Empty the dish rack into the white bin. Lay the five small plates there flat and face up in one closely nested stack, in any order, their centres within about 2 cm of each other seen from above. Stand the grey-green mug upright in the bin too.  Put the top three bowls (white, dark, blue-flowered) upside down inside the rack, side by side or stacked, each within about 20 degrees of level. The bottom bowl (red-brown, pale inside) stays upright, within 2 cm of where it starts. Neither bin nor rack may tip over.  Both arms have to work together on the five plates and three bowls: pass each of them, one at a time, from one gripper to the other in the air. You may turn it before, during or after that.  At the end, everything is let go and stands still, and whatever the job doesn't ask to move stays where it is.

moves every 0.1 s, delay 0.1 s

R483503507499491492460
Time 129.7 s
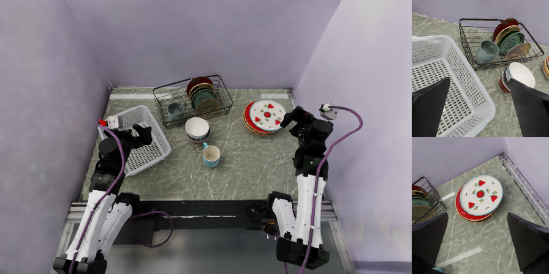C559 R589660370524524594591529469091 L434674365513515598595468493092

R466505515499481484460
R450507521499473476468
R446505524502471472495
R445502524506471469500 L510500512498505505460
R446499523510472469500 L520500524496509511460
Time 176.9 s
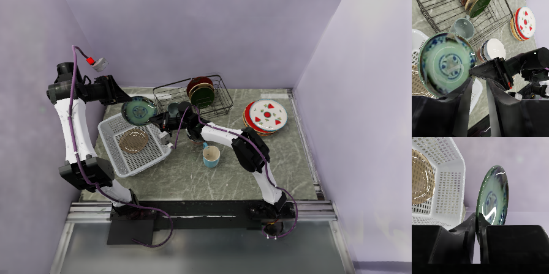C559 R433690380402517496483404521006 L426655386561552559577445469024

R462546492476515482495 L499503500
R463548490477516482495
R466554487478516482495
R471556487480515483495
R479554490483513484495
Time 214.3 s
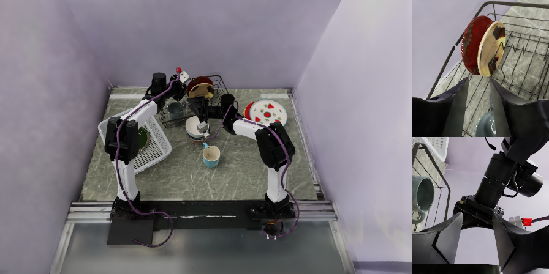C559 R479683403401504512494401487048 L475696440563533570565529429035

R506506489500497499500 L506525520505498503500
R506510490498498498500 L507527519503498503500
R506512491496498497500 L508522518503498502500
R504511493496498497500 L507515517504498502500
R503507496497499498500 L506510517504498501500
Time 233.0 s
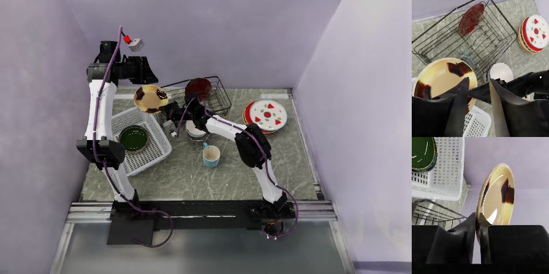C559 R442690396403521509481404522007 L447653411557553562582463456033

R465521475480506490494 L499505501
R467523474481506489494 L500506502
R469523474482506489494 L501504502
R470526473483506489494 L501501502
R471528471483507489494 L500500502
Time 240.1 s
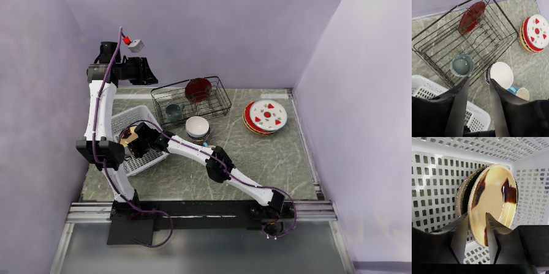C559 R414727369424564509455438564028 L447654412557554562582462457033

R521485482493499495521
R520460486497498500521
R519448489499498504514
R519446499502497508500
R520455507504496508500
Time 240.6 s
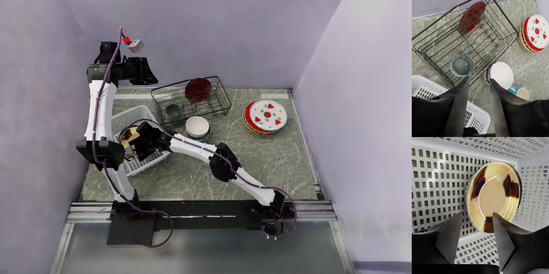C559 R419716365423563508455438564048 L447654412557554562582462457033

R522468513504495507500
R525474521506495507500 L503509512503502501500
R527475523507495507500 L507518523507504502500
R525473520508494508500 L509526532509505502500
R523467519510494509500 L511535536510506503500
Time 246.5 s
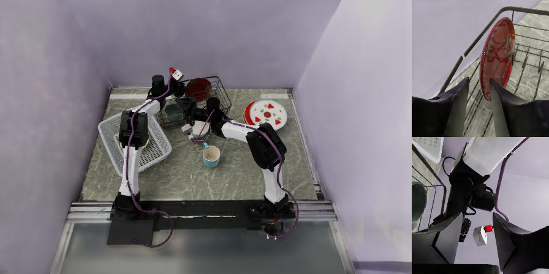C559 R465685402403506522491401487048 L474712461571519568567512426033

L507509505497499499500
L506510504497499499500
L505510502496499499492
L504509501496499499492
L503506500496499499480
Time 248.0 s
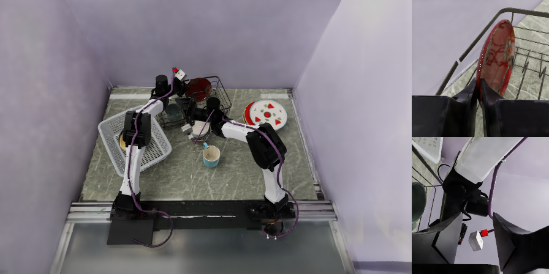C559 R465684402403505522492401487048 L477714463572519567567510426007

L498497501
L498491501
L498478502502500501494
L497465503505500502494
L497448503508500502494
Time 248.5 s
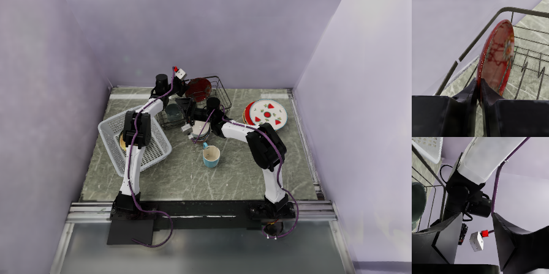C559 R465684402403505522492401487048 L477714462572521566567508426007

L497431504512500503494
L499412501514500502494
L499414501515500501494
L499417501516500499494
L498420501517500498494
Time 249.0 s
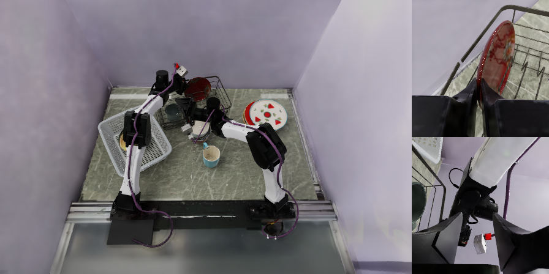C559 R465684402403505522492401487048 L477712463569528566567508426007

L499420501517501498494
L499420501517501498494
L500421501518501497494
L501423501517501497494
L502412498517502497494
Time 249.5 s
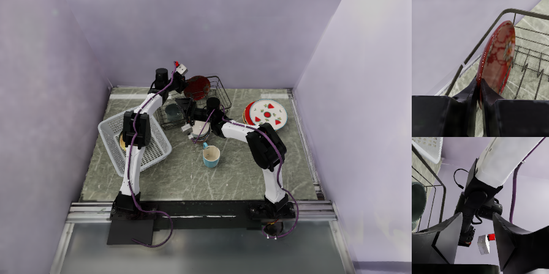C559 R465684402403505522492401487048 L476705463569526568568511427007

L502428499514502498494
L502436496510502499494
L502452493503502500494
L505471487
L506483480495502501494
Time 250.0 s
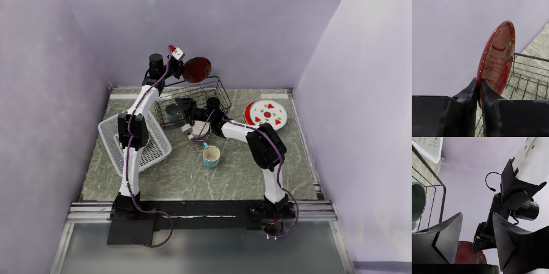C559 R465684402403505522492401487048 L476675463569511571568521430007

L495492473489500500494
L485495468485500498494
L482502472484499497494
L475513472480498495494
L466526474476497493494
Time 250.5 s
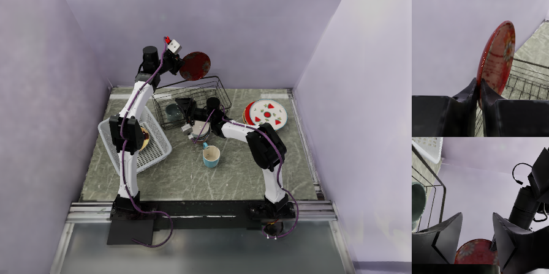C559 R465684402403505522492401487048 L473663453569514571569516429007

L467537478475497494494
L466539477473497492494
L467536474472498491494
L477533476475499491494
L475528473474499489494
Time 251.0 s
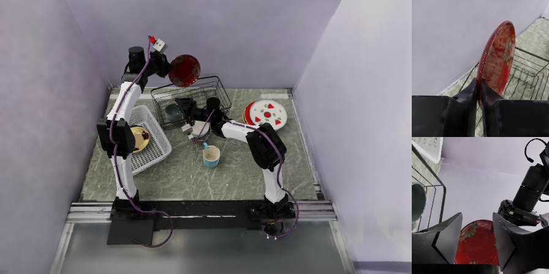C559 R465684402403505522492401487048 L459666446566525571574496433007

L473527471473498488494
L469528468470498485494
L465528467468497484494
L466526467468496483494
L471526468469497483494
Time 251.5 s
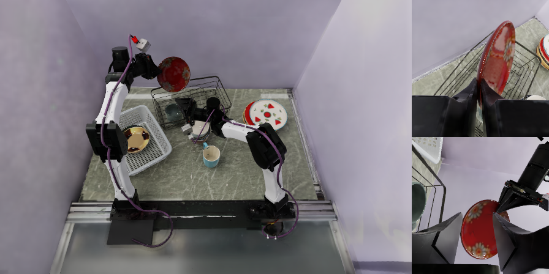C559 R465684402403505522492401487048 L445666438564532570577474442007

L483524472473499485494
L489521473477501486494
L494517474481502488494
L495513475484502489494
L495511477487502490494
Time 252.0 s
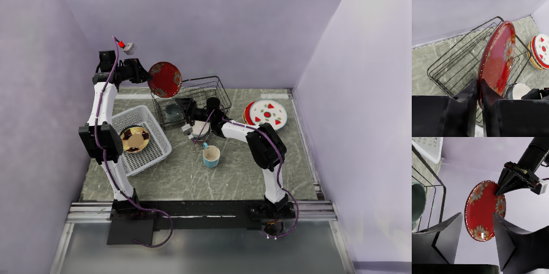C559 R465684402403505522492401487048 L437668432563538568577458452007

L496513479487502490494
L498518481487503490494
L499525483485503490494
L498529483484503491494
L498529483484503491494
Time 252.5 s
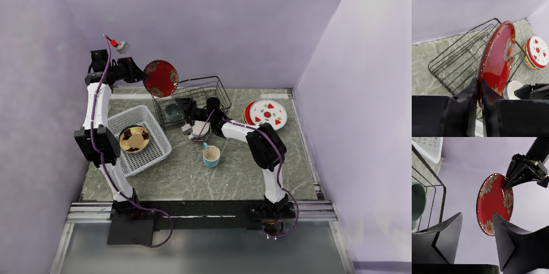C559 R465684402403505522492401487048 L434664429563537568576455454007

L500527485485503491494
L502525486487503492494
L505524488488503492494
L506524488488504492494
L506523489488504492494
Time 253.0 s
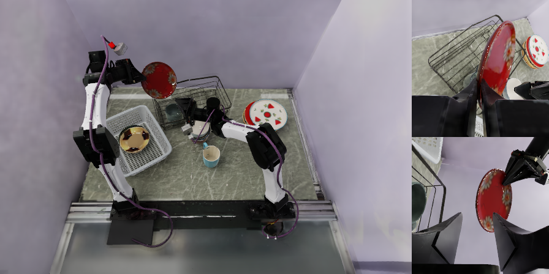C559 R465684402403505522492401487048 L432665427563538568576453456007

L505523490489504492494
L505522491489503493494
L503519494492502495494
L502511497495501497494
L501506500498501498494
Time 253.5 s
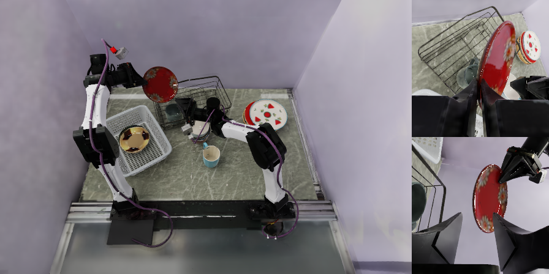C559 R465684402403505522492401487048 L433669424567540563572445459007

L500504502
L500504502
L499504503
L499504503
L499504503
L499504503
L499504503
L499504503
L499503503
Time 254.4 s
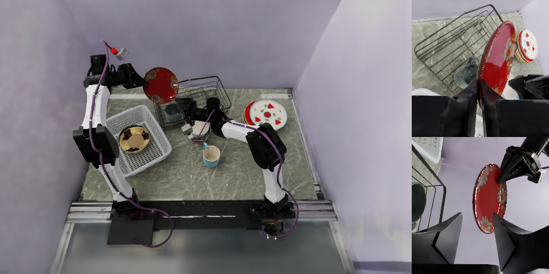C559 R465684402403505522492401487048 L434670424568540562571443459007

L499502502
hold
L500498501
hold
hold
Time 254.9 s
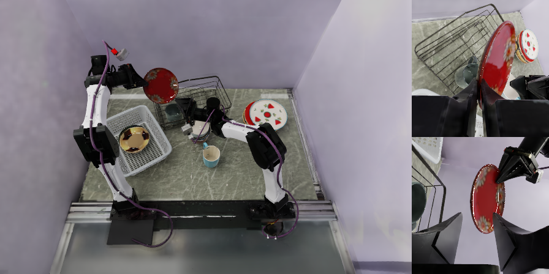C559 R465684402403505522492401487048 L434670425568540562571443459007

hold
R496503504
R492506508502500500500
R488508512
R485506515504500502500
R483496516505500503500
R483488516506500503500
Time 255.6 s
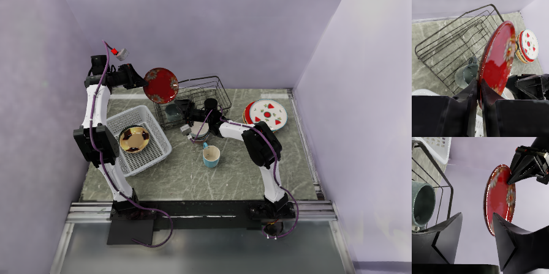C559 R462691406403507522490401489048 L434670425568540562571443459007

R483483516506500503500
R484482516505500502500
R486488515503500501494
R488494513501500500494
R490498510501500499490
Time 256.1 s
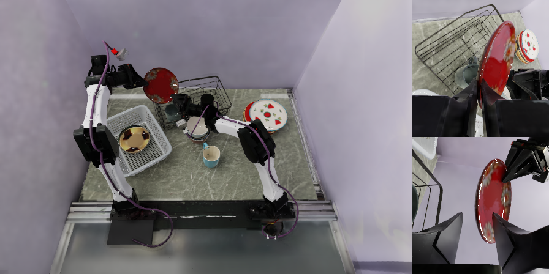C559 R458686412403503522494401484043 L434670425568540562571443459007

R491499507500500499493
R493499504500500499477
R495497503501500499481
R496497502501500499487
R496496502
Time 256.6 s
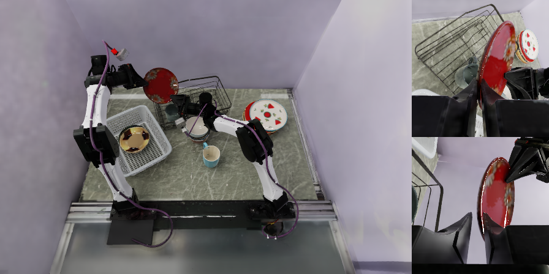C559 R457688413403504522493401485019 L434670425568540562571443459007

R495495501
R496495502
R497498501501500500482
R498502500500500500481
R499502499500500500490
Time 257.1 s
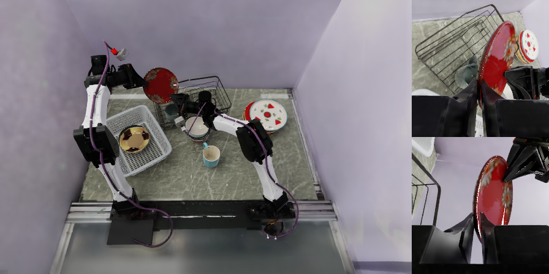C559 R456687414403504522492402484008 L433671425567540562572443459007

R499500499500500500493
R499500499500500500493
R499500499500500500493
L500499499500501500518
L500499499500501500518
L500499499500501500516
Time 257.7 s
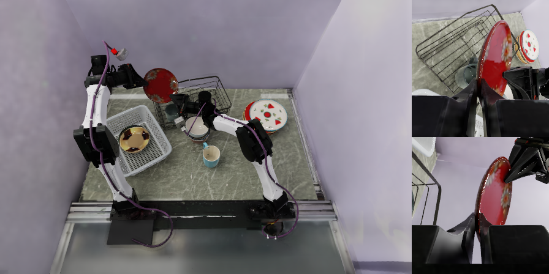C559 R456688414403506522491401485007 L433670425567540562571443459022

R500493499
R500492499
R500492499
R500492499
R500493499 L496496497
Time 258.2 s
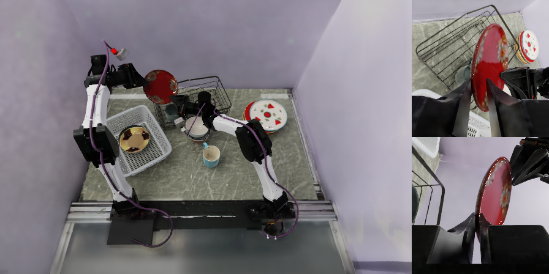C559 R456688414403505522491402485007 L433670425567540562572444459024

R501494499 L492493495
R501495499 L482485490
R501496500 L475481486
R502496500 L471481483497500499500
R501495500 L470487482494500499500
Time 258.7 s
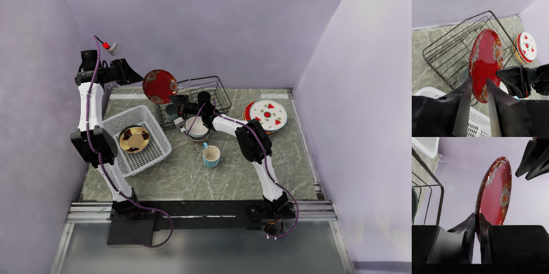C559 R456689414403506522491401486007 L427657422567536565572448454024

R489497492496500501494 L487506484490500500508
R477501484491500500494 L504521487487499500508
R471503481488500499494 L515530489485499500506
R464503476486500497494 L521526487486498502500
R463499477485501497494 L523516482489496505500
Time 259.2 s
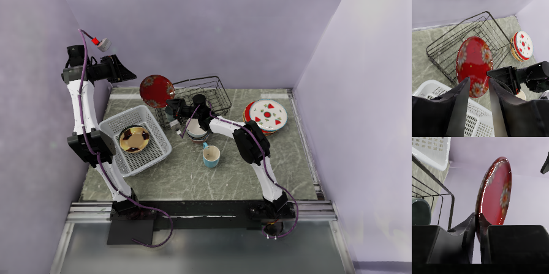C559 R448693407403512521487401498007 L426655418568539562571446456031

R469495484487503498494 L520511480490495506500
R470496483486504497494 L512509484492494505500
R470502482484504496494 L503510492493494504500
R471504482484504495494 L497518497491494502500
R469507479484504494494 L496522500490494501500
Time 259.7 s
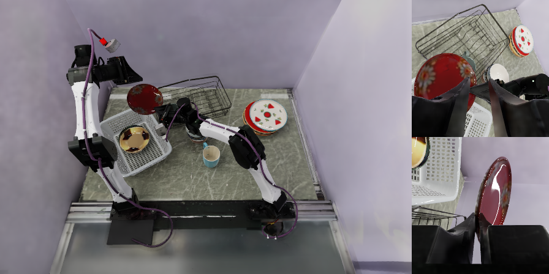C559 R436692397404521520482403517007 L432652413566542563574449456031

R468511476484504493494 L497521500491495501500
R469512476484504493494 L497521501491495500500
R470516474485504492494 L498518500492496500500
R472518473486504492494 L499512500495498500500
R474519474486505492494 L500505500
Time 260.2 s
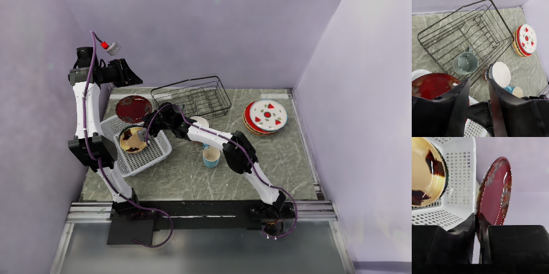C559 R423696385407533518474410535007 L431657412563547562576447463031

R476525475487505492494 L501503500
R478528477489505493494
R481529481490505494494
R487522489493504495494
R491519496496504498494 L500498501
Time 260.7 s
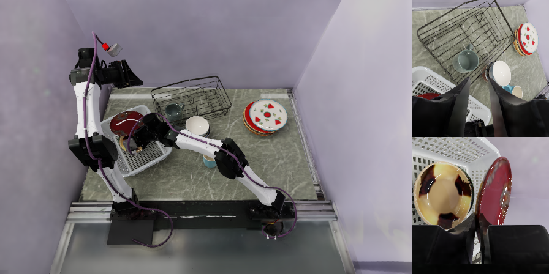C559 R415707374412546516466419548007 L431658412563548562576446464031

R494514501498503500494
R494510503 L500498501
R493511502
R492513500500501502494
R491513499
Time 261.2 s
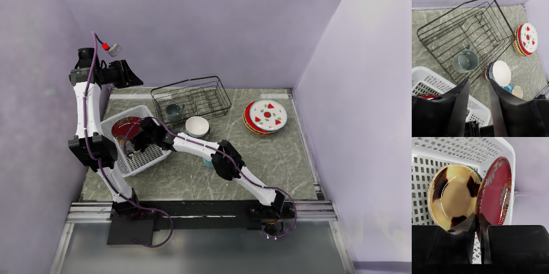C559 R414712373414549517466422552007 L431658412563548562576446464031

R491513499 L500498501
R491512499
R492510501501500503494 L500498501
R492508501501500503494
R493506502501499503494
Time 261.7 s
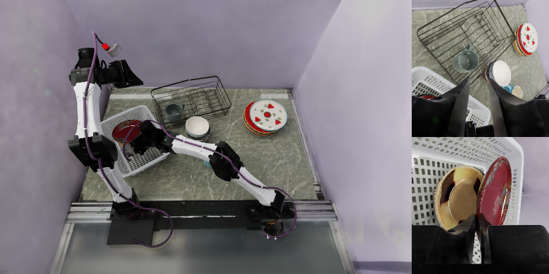C559 R414716372415550517465423553007 L431658412563548562576446464031

R493504502502499503494
R493502502502499503494
R493499502502499503494
R493498502502499504494
R493498502502499504494
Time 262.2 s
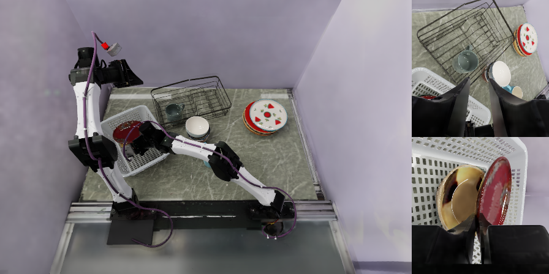C559 R413718372415551517465423554007 L431657412563547562576446463031

R494497501502499504494
R495496501502499503494
R497495500
R498497500
R499498499
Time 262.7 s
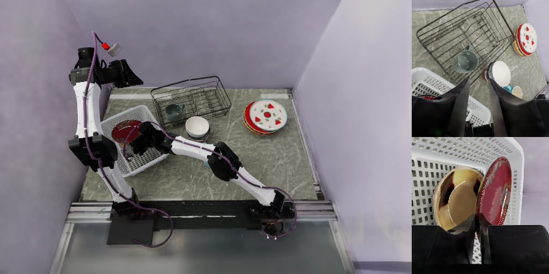C559 R412717373414548518467421552007 L431658413563547562576446463031

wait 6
R503505496501502497494
R505511492502504495494
R507517489502506493494
R509522488502507492494
R509518492503508492494
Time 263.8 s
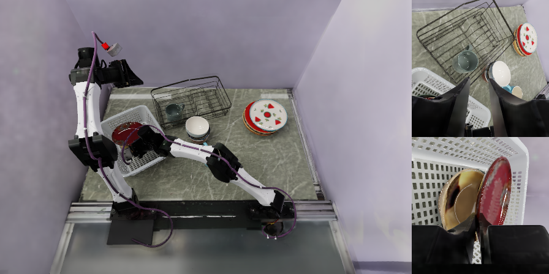C559 R412722369417552520464422552007 L431658413563547562576446463031

R509511499503508493494
R508506505503508495494
R509507507502507495494
R508507508501506495494
R507509506500505496494
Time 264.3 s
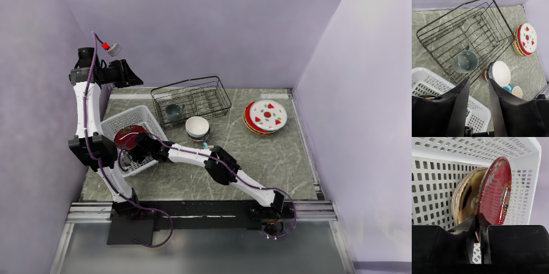C559 R413724368420554526464422551007 L431658413563547562576446463031

R504508507500504496494
R501505507500503497494
R499502509500503498494
R500502509499503497494
R502503508499502497494
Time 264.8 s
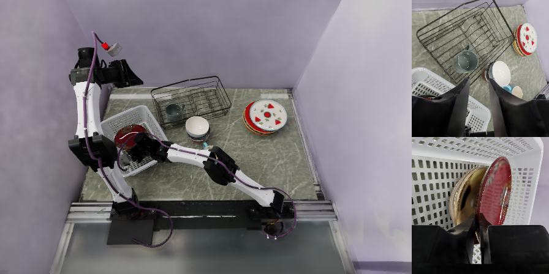C559 R411725369420554527464422551007 L431658413563547562576446463031

R505502507499502497494
R507507506497502495514
R506509506495502494505
R506513506494502494509
R509525503492502491500
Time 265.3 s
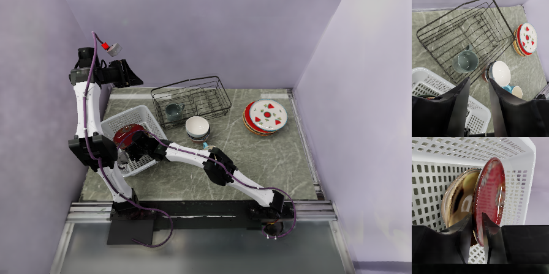C559 R408720370419551528466420550014 L431658413563547562576446463031

R514536500490502488506
R515539498489502487500
R518535496488502487505
R519528495488502488500
R520524493487502488500
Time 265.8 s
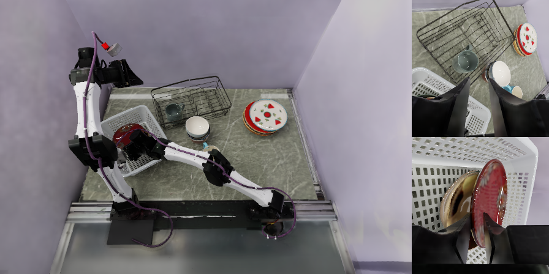C559 R408723370421556525462423552021 L431658413563547562576446463031

R521522491486503488500
R523524489485503488505
R525529487484503487505
R527530485483502486505
R527526484484502486500
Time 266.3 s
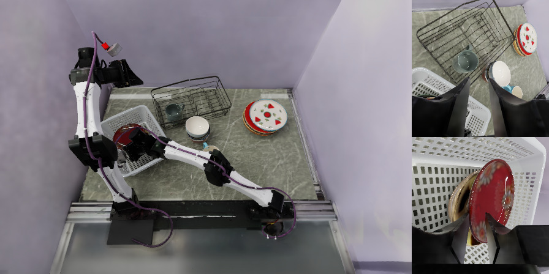C559 R410724367424561521459429557027 L431658413563547562576446463031

R527515484486502488500
R526504485489503490500
R537484487485510490505
R548463489482516491505
R561450496477526492500
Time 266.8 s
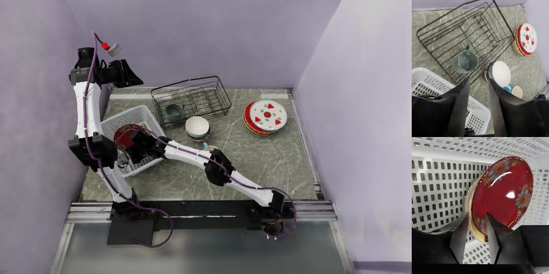C559 R415723364428567517457437565032 L431658413563547562576446463031

R571449501474533492500
R577460507471538492500
R582478513469541489500
R585493516467543488500
R585499513467543488500
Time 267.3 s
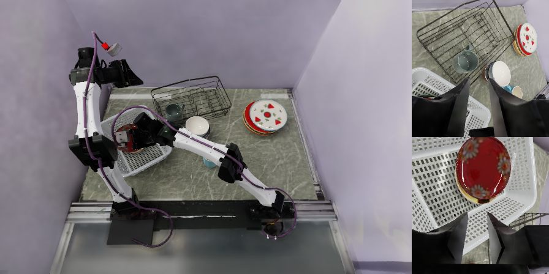C559 R431699368432569526487454588032 L431658413563547562576446463031

R583495509468544490500
R582485507470544493500
R580480506472544495500
R580480506473544496500
R579486506474545496500
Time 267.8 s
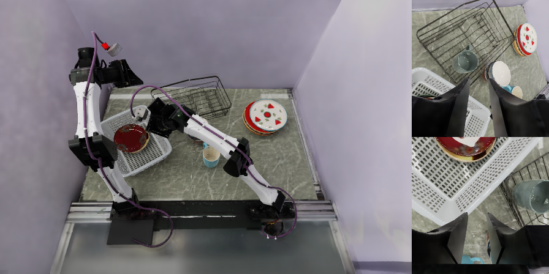C559 R451694376446578532529481594032 L431658413563547562576446463031

R577491505474545496500
R575496505475546497500
R573500505475546497500
R573503505476546498500
R573507504476546497500
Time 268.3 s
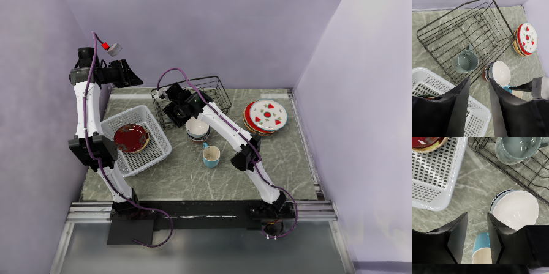C559 R470688385458582538570503571032 L431658413563547562576446463031

R573514503476546497500
R570516503477547498500
R569522502478547498500
R567522503479547499500
R560532504482545500500
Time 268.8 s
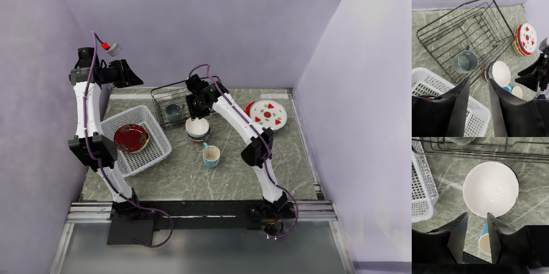C559 R491693393474589538595517527032 L431658413563547562576446463031

R554540506484544500500
R539533500488532499500
R526519496491522499500
R517506492494513498500
R517503489494509497500
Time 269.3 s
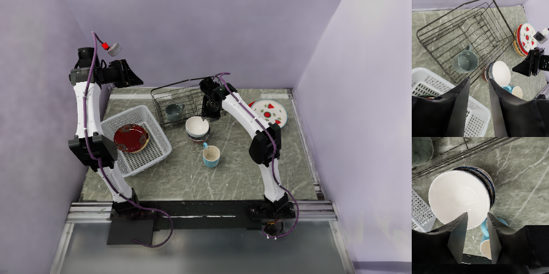C559 R500702399482591537597522495032 L431658413563547562576446463031

R518504486493507495500
R519505485493507495500
R518505484493505495500
R516505484494503495500
R512504488495502496500
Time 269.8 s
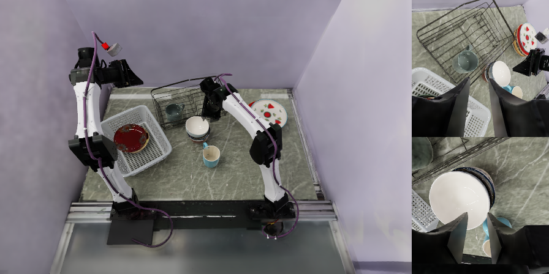C559 R502702397484592536597521489032 L431658413563547562576446463031

R509504492496501496500
R506504496497500497500
R503504498
R501503501
R499502503
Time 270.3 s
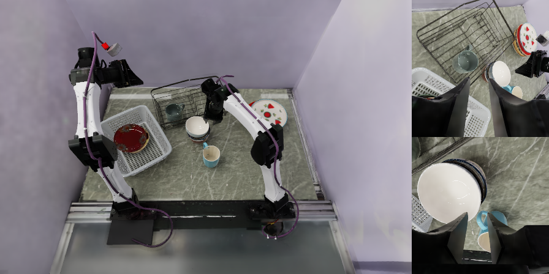C559 R505703394488594533598517487032 L431658413563547562576446463031

R499502503
R498501503
R498502502
R498502502
R498501502
R498501502
R498501502
R498502502
R499503501
R499503501
R499502501
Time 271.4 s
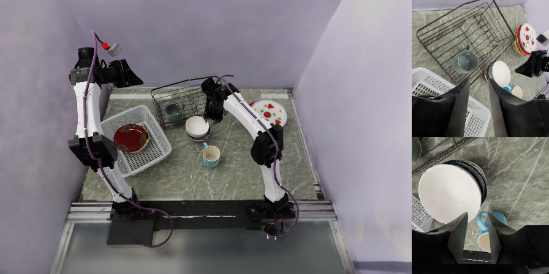C559 R505703395488593533598517488032 L431658413563547562576446463031

hold
hold
hold
hold
L500515494498500505469
